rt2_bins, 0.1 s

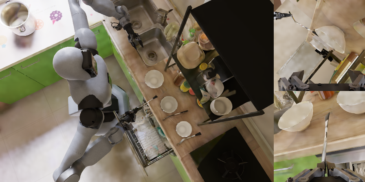R 255 -143 469, 57 58 -58, 41 -81 -42, 5. L 335 285 568, 37 -91 -21, 63 41 -66, 86. Camera 222 -351 1873, 3 23 -97, 99 -14 0

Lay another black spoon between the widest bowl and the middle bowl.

0 132 130 129 129 127 128 255 128 128 128 128 128 128 11
